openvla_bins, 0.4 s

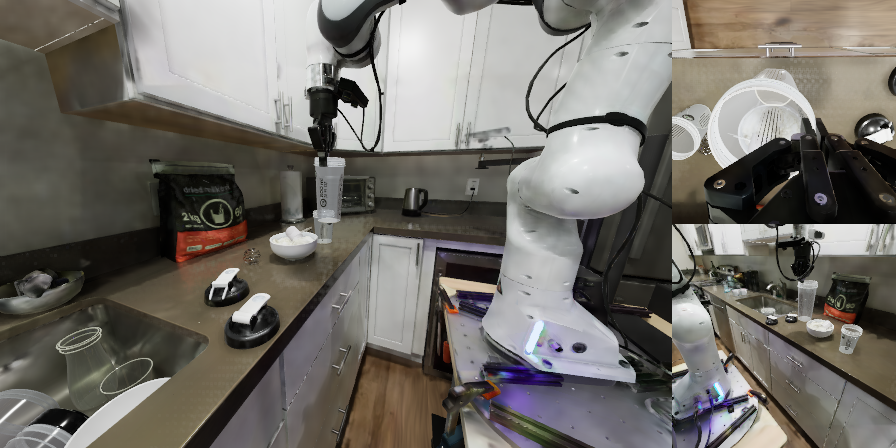R -34 -171 576, -1 97 25, -38 23 -90, 5. Camera 284, 1 -97 -23

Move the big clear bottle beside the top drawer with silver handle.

148 105 164 128 128 128 0
